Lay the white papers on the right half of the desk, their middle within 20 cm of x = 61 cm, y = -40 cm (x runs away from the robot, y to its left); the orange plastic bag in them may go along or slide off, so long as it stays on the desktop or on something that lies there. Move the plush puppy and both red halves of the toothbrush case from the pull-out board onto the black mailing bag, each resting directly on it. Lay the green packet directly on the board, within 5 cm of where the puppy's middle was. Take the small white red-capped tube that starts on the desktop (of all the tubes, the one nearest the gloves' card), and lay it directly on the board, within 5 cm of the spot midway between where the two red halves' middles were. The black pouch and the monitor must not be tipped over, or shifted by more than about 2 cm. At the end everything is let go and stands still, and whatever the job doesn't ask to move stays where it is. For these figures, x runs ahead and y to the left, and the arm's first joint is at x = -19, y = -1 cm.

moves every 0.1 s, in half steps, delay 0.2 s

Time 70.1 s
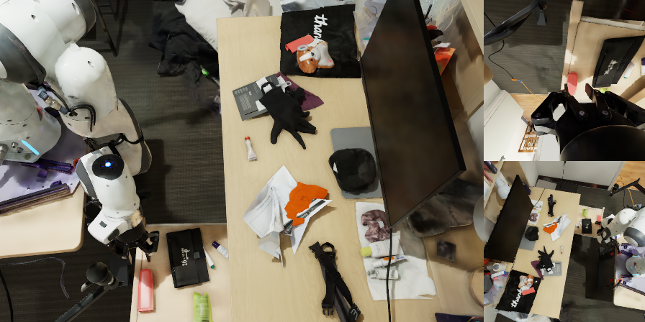C564 R437785312505592462599501514047e418631377

R499504487499508498500
R499504489499506498500
R496504491
R496502493
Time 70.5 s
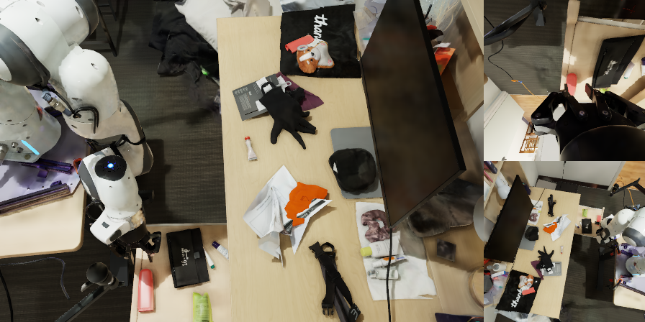C564 R438786312505592462599500512047e419633377

R496500493
R497498495
hold
hold
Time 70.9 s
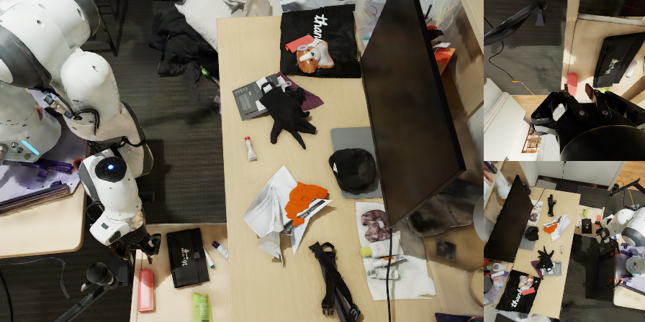C564 R437786311505592461599500511047e420633376

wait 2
R501518494500504500500
R503538486500508502500
R504560476500508502500
R505576470501506502500
R503576472
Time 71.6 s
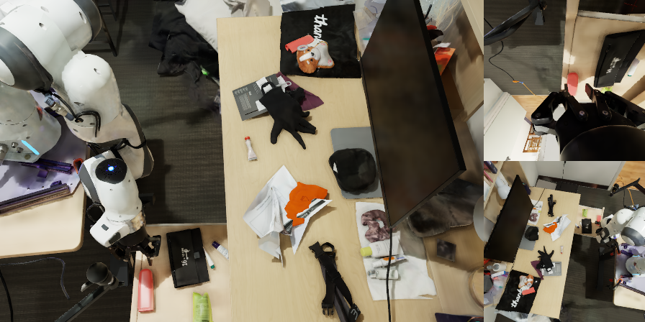C564 R438788310504592461600500509047e421636375

R504568474
R507556479
R510548484
R513532491
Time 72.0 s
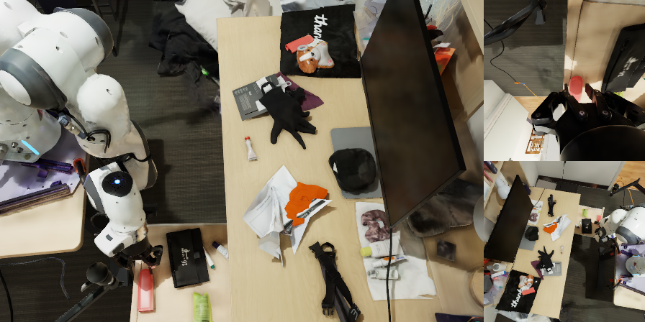C564 R437798306501592461600501507047e424644371

R511520497
R510510500
R510506502
R509502504
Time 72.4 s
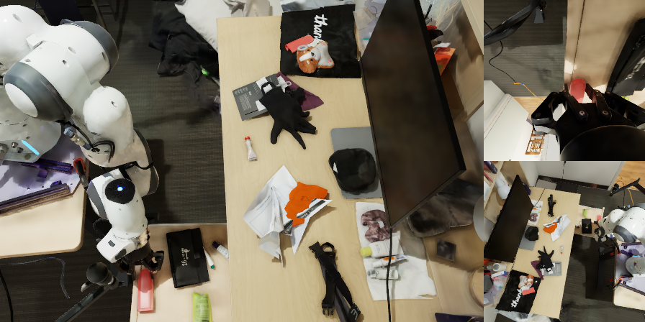C564 R437801304501592461600501507047e425648369

R507502504
R505502503500500498460
R504502501500500498460
R502500500500500498460
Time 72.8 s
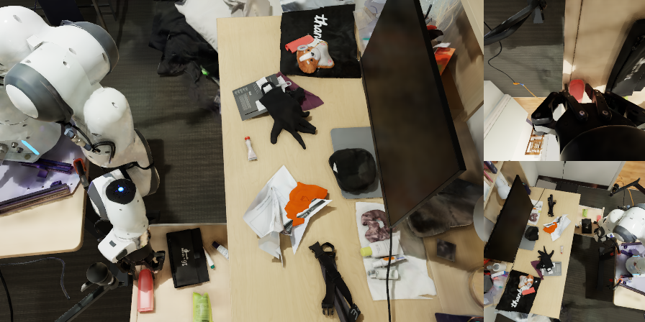C564 R438802304502592461600500507040e425648369

R498502501500500500464
R498502501500500500464
R498502501500500500464
hold
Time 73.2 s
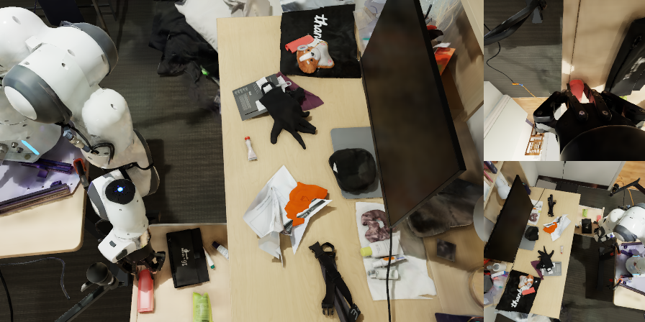C564 R438802304503592461600500507037e425648368

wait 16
R498474501
R498446501
R503408511500498502490
R510372519500496502490
R531350555500486502490
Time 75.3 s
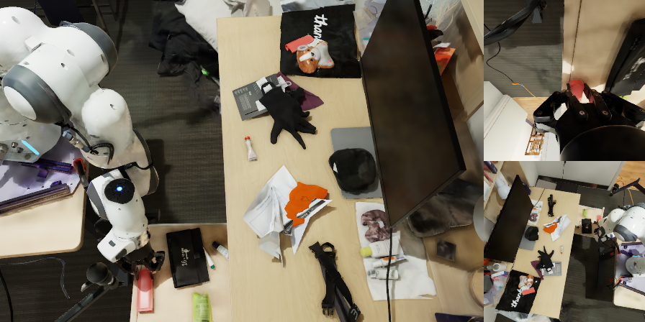C564 R438800304503592461600500507037e424645370

R549344593500478502490
R562354631500470500490
R564366654500466500490
R564378663498462501490
